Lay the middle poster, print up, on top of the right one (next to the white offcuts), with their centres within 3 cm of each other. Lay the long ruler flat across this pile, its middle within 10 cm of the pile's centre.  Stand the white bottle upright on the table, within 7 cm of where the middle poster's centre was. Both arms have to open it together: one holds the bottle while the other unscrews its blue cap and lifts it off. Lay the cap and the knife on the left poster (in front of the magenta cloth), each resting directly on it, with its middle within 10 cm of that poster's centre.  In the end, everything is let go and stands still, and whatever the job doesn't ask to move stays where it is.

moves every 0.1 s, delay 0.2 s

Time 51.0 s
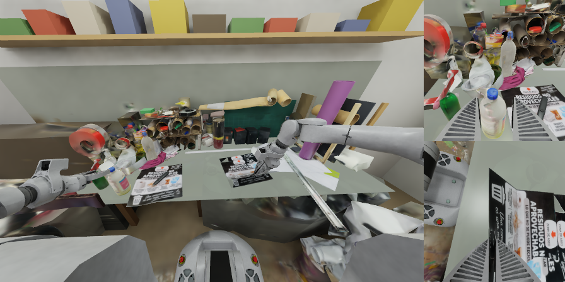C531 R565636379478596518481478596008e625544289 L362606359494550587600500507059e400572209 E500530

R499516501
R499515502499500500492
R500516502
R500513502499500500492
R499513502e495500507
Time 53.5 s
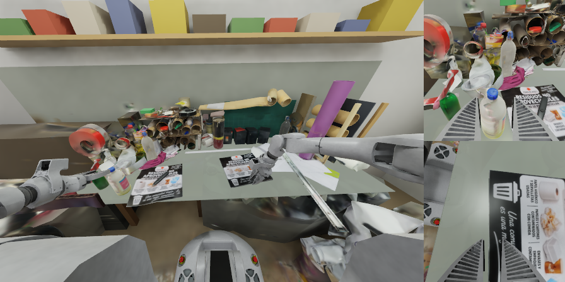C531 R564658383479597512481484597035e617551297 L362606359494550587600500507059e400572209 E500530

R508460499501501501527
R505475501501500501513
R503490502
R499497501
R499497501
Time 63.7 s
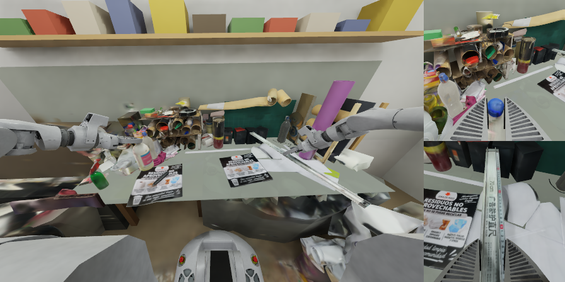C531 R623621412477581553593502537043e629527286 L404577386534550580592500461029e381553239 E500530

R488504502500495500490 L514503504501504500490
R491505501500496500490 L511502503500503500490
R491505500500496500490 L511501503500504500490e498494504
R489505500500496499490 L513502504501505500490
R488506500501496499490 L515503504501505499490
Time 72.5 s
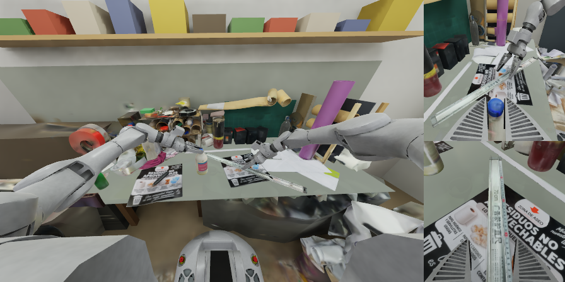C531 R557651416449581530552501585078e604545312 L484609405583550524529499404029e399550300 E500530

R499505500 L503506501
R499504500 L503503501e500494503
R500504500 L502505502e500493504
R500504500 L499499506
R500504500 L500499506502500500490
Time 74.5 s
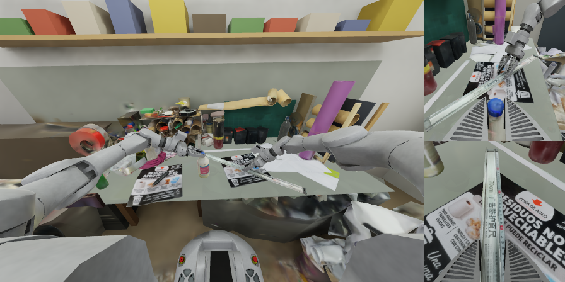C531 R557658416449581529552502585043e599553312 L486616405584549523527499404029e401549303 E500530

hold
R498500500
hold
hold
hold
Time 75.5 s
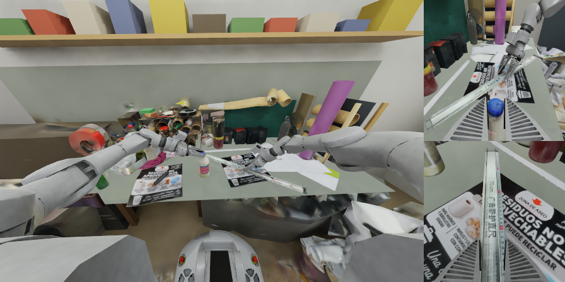C531 R557658416448581529552502586043e599553312 L486616405584549523527500404029e401549303 E500530

R499493501
R498499499
R498500499
hold
R503502500
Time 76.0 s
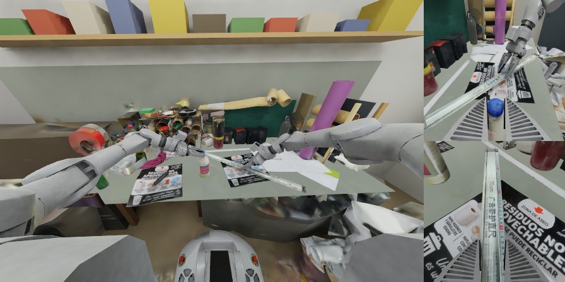C531 R554653416448580529551502586043e602548312 L486616405584549523527500404029e401549303 E500530

R504504500
R503506500
R502507500
R502507501
R501506501
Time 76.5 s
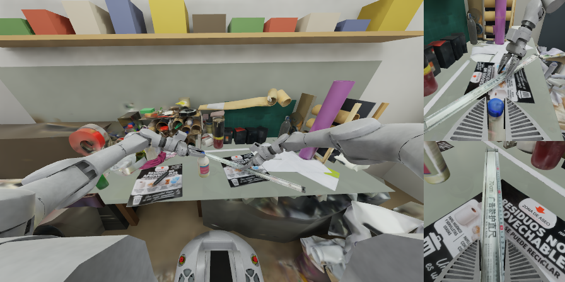C531 R554655416448581529552502586043e602548313 L486616405584549523527500404029e401549303 E500530

R499504500
R499503499
R500503500
R500504500
R500505500
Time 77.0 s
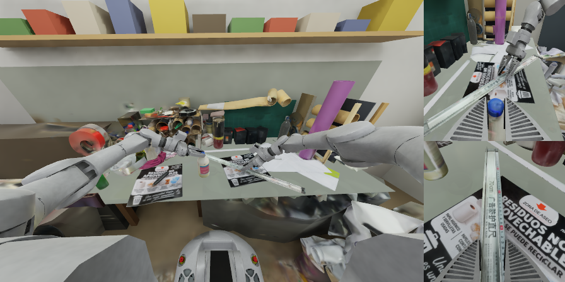C531 R554657416449581529552502586043e601550313 L486616405584549523527500404029e401549303 E500530

R500503500
hold
hold
hold
hold
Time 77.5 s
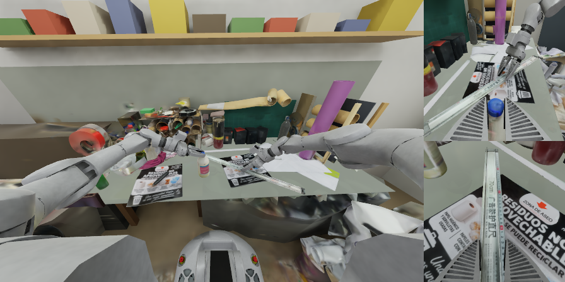C531 R554658416449581529552502586043e600552313 L486616405584549523527500404029e401549303 E500530

R500500500500500500523
R500500500500500500523
R500500500500500500521
hold
hold
hold
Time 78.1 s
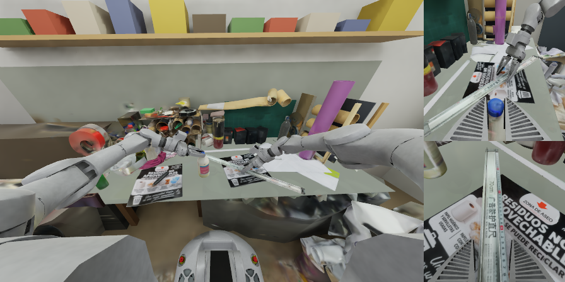C531 R554658416449581529552502586064e600552312 L486616405584549523527500404029e401549303 E500530

hold
R499486500502499503511
R499473500503498506511
R488464497504498508521
R473464493505497508516
R463463490505497508523
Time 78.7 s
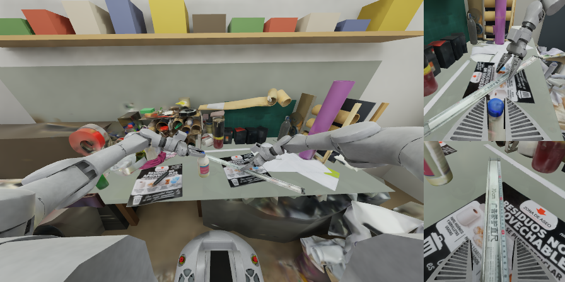C531 R551651414442576530549503587081e605548311 L486616405584549523527500404029e401549303 E500530

R458464487505498507517
R456464486505498507523
R456464485504497507517
R470479490503498505508
R482493495503499504500
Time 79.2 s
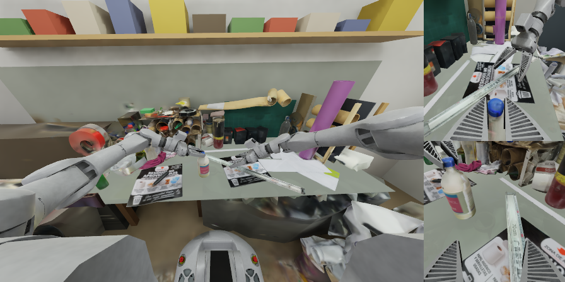C531 R531635408432565532545503589114e613540307 L486616405584549523527500404029e401549303 E500530

R487499496502499504500
R487502495501499503500
R486502495502499503500
R485502495502499503500
R485503494502498503500
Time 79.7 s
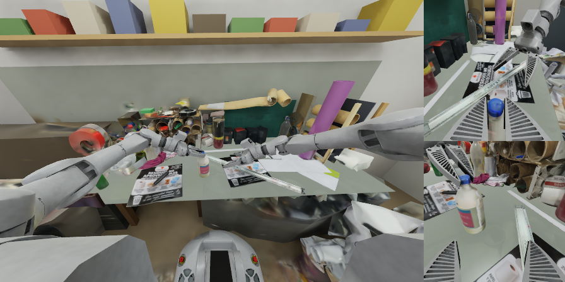C531 R522631405426559533543503590118e614540305 L486616405584549523527500404029e401549303 E500530

R490502496
R491502497501499502500
R489501497502499503500
R487503496502499503500
R487504496502500503500
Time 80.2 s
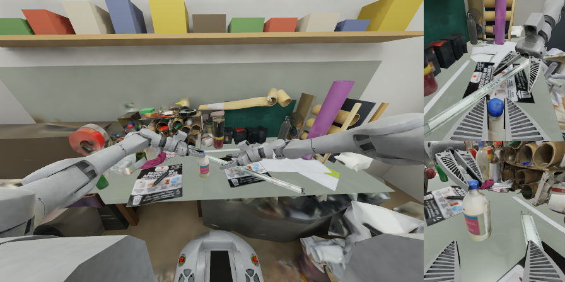C531 R515631403422554532540503592118e613544305 L486616405584549523527500404029e401549303 E500530

R486503496502499503500
R486503495501499503500
R486503495502499503500
R491502497
R491503498501499501500
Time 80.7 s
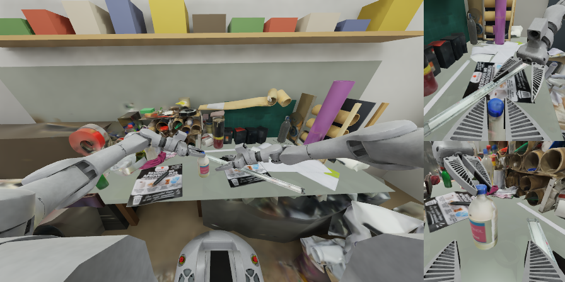C531 R508632401419548533539502592118e611548306 L486616405584549523527500404029e401549303 E500530

R488503500501499502500
R486505499501499502500
R485505498501499502500
R485504499501499502500
R486505499501499502500
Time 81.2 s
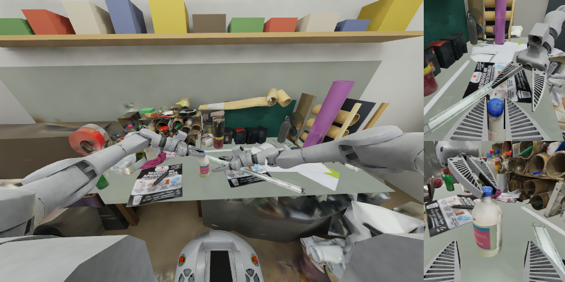C531 R502633400417545532537502593118e608551306 L486616405584549523527500404029e401549303 E500530

R490504499
R490504500
R488504503
R487506504
R487507503
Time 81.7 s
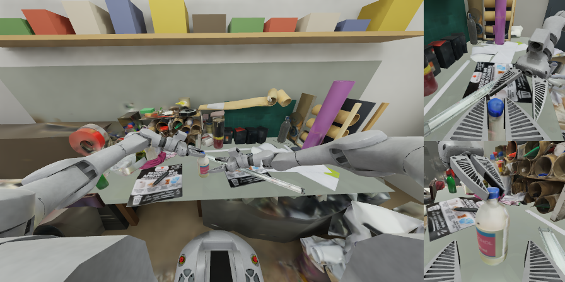C531 R496634400415542531535502593118e605555308 L486616405584549523527500404029e401549303 E500530

R488507503
R489507504
R490508505
R490508504
R491507503
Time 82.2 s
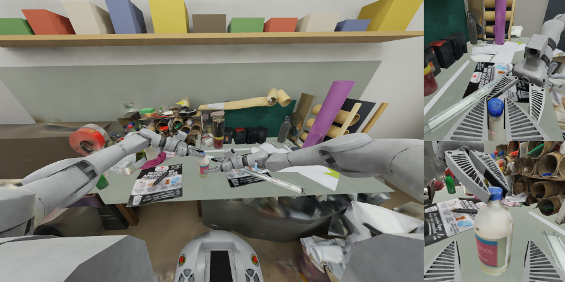C531 R489636402415542532535501593118e600558310 L486616405584549523527500404029e401549303 E500530

R492507503
R493506502
R494506501
R495505501
R495505501
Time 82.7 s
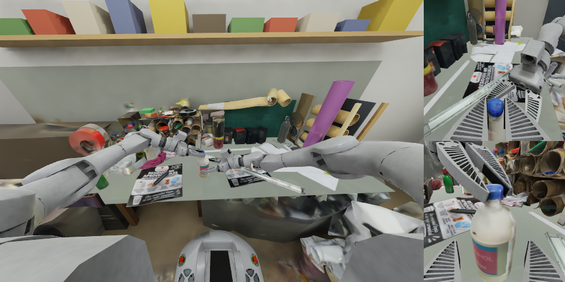C531 R485639404415542532536501593118e595560311 L486616405584549523527500404029e401549303 E500530

R495505501
R496505501
R497505501
R497504501
R496504501
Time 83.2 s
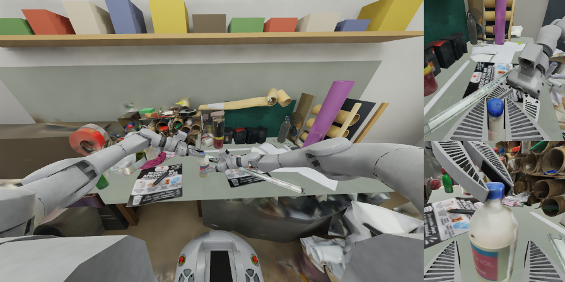C531 R482640405415542532536501593118e592562312 L486616405584549523527500404029e401549303 E500530

R496504501
R496505500
R497505500
R497504501
R497504501
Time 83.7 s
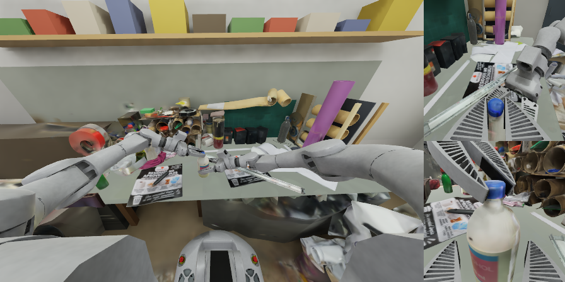C531 R480641405415542532536501593118e589563312 L486616405584549523527500404029e401549303 E500530

R496504501
R497504501
R499503500
R500503499
R501503499500500500493
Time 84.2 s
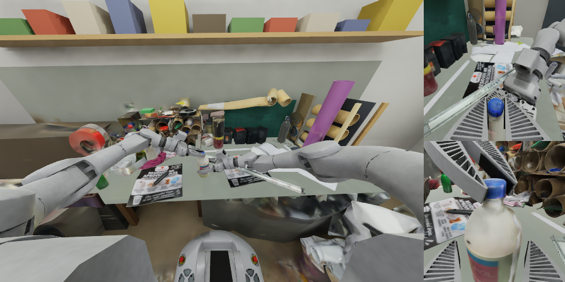C531 R478642406415542532536501593118e587565312 L486616405584549523527500404029e401549303 E500530

R501502499500500500493
R500501500500500500486
R500500500500500500486
R500500500500500500486
R500500500500500500486
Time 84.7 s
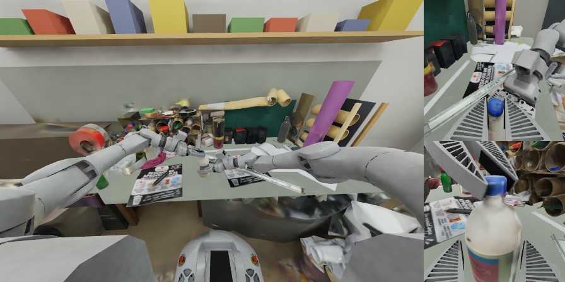C531 R478642406415542532536501593102e587565312 L486616405584549523527500404029e401549303 E500530

R500500500500500500486
R500500499500500500486
R500500499500500500486
R500500500500500500493
R499500500500500500493
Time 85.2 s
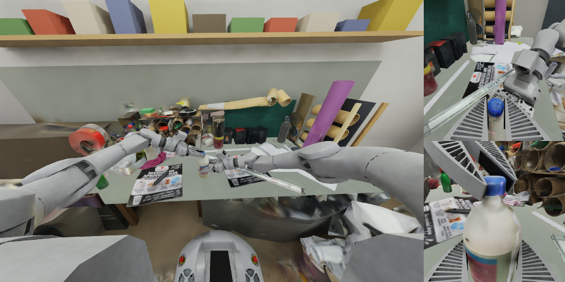C531 R479642406415542532536502593091e587565312 L486616405584549523527499404029e401549303 E500530

R499500500500500500493
hold
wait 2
R500500500500503500490 L500499500500492500490
R500500500500506500490 L499499501500484500490
R500502496500506500490 L498502497499481500490
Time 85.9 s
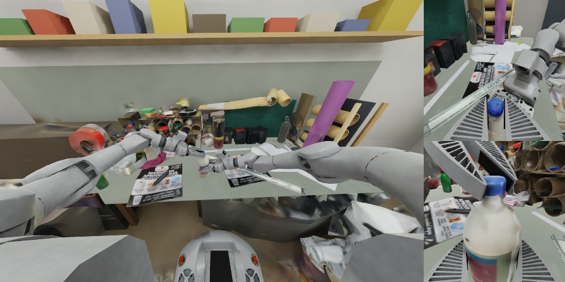C531 R478642407416541535538501592091e588565312 L487615406583549527531500405029e399550300 E500530

R501504494499506499490 L498505495499481500490
R501504494499506499490 L499505495499482500490
R501504495499505499490 L499505495499482500490
R501504496500505499490 L499504496499481500490
R501504496500506499490 L499504495499482500490
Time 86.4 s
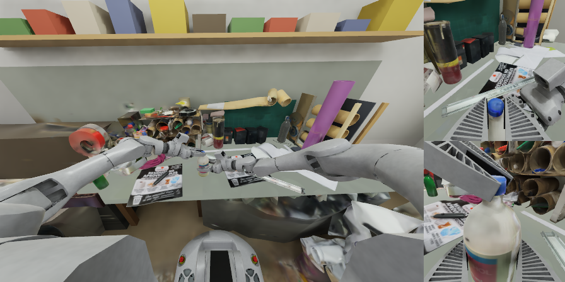C531 R479641408420541544549502587090e592562311 L486615407570549552559500420029e391552288 E500530

R501504495499506499490 L500504495499482500490
R501504496499506499490 L501503496500482501490e506525488
R502503498500507499490 L502502496500482500490e511530491
R502504497500507499490 L504503495499482499490
R502504497499507499490 L504502495499482499490
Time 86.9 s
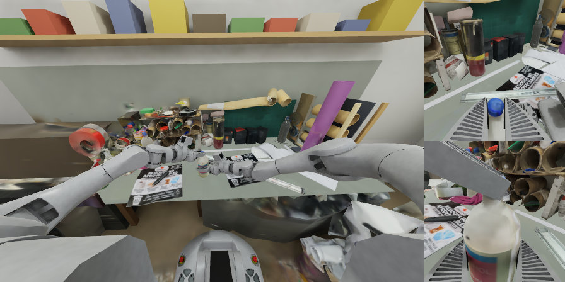C531 R478641408426541554559502580090e595562311 L484615408548549573584500445029e391560280 E500530

R502503498500507499490 L504501496499482499490
R502502499500507500490 L505501496499482499490
R502502499500506500490 L506502496499483500490
R501501499500504500490 L506500496499491500490
L507497497e515515497
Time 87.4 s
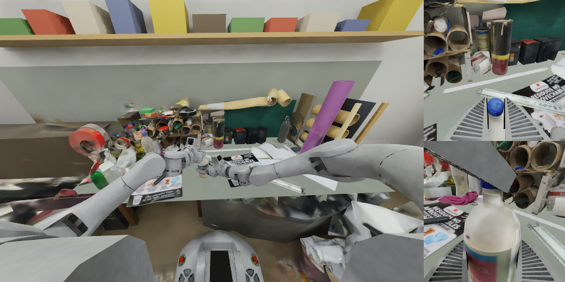C531 R479642408434541562569501572090e595562310 L483614408520549585597500478029e401575281 E500530

L505496498e510512495
L506500496
L503499496
L501497498
L501497498e507508496
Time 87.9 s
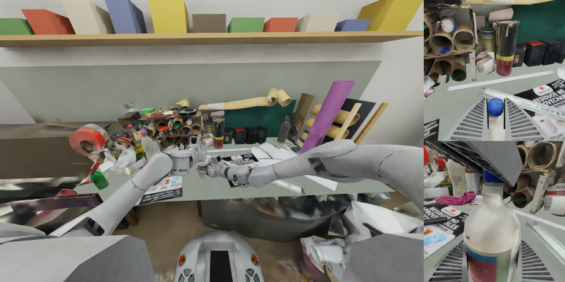C531 R479642408435541564571501571090e595562310 L484612408516549586598499483029e408582281 E500530

L501496498e509510495
L504499496
L503499497
L501498497
L500497498e508508495
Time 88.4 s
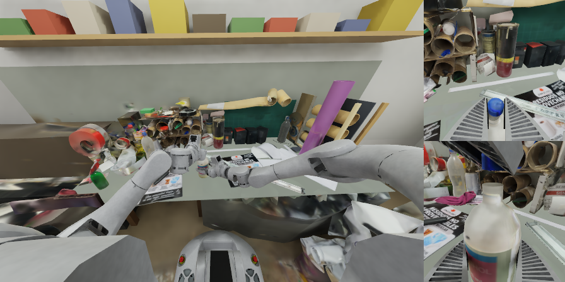C531 R479642408435541564571501571090e595562310 L484610408515549586598499483029e411584280 E500530

L499497498e510510494
L502501495
L500500495
L499499496
L499500496e504506494
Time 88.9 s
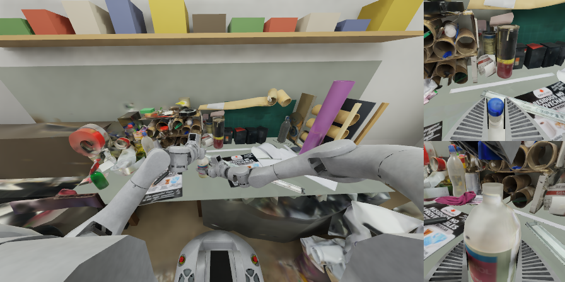C531 R479642408435541564571501571090e595562310 L483608407515549586599499483028e413586279 E500530

L497501496e505506493
L499502495
L498501496
L498500497
L498501496
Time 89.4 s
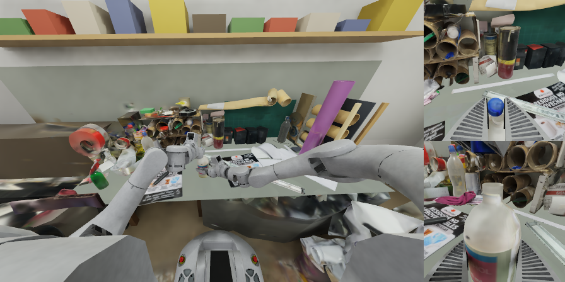C531 R479642408435541564571501571090e595562310 L481606407515549586599499483028e414587278 E500530

L498501496
L498501495
L499502496
L500503497e502503496
L501503497e503503497
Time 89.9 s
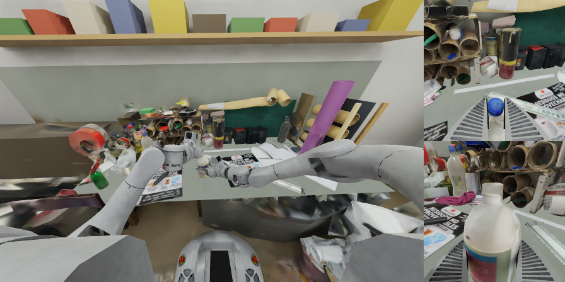C531 R479642408435541564571501571090e595562310 L480605406515549586599499483028e413587277 E500530

L502503497
L502503498
L501502498
L501502499
hold
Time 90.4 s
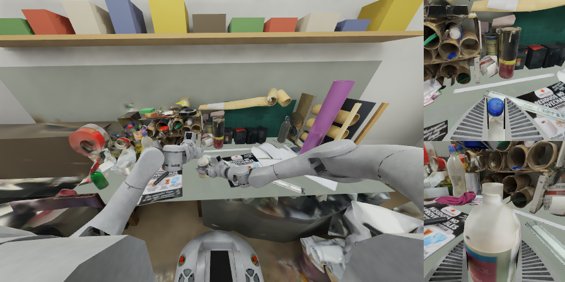C531 R479642408435541564571501571090e595562310 L480605406516549586598499483028e414588276 E500530

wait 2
L499502500e499501497
L494508501500499498490e498502493
L486515503499498496490e495503487
L478521505499497495490e493502482
L472526506499497494490e492502478
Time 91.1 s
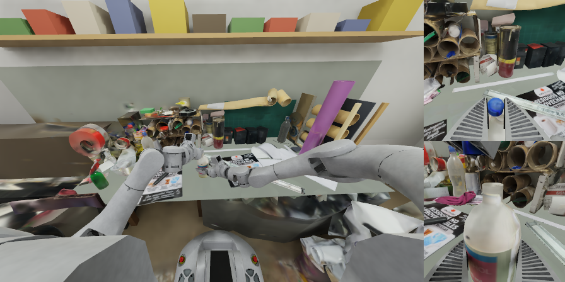C531 R479642408435541564571501571090e595562310 L479608406516549585598498482028e413588274 E500530

L466531504499497494490e490502474
L460534502500497495490e489501470
L456535499501498496490e489500468
L452535495e488498466
L451535489501500500490e488496466
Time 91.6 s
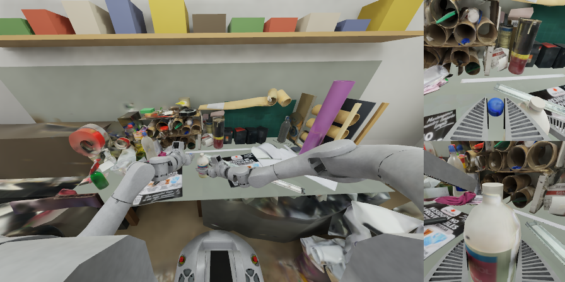C531 R479642408435541564571501571090e595562310 L463621409518548586598488486028e409589262 E500530

L452533484502502501490e488494465
L455533478502504503490e488492465
L459531474501506504490e489491468
L464529470500507505490e490490471
L469527468499507506490e491490474
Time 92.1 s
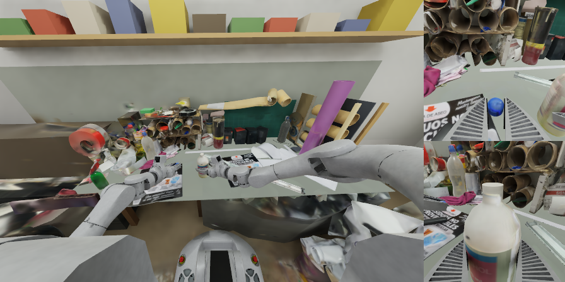C531 R479642408435541564571501571090e595562310 L439636402521545587598491482028e403587246 E500530

L475524469498508505490e492490478
L481520473498507504490e494491483
L485514479499505504490e495493487
L491508487500503502490e497495491
L496502495e499498496
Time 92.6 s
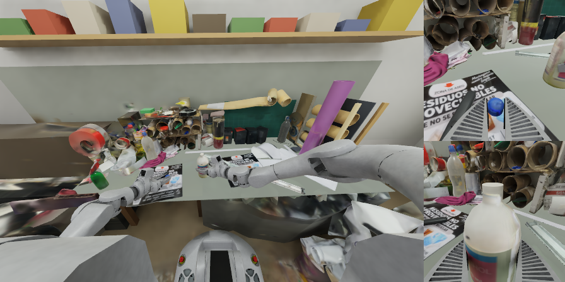C531 R479642408435541564571501571090e595562310 L426648387528549583595498469028e399582235 E500530

L498498500
L499497501
L499497501
L499496502
L499496502
L499497501
L500498501
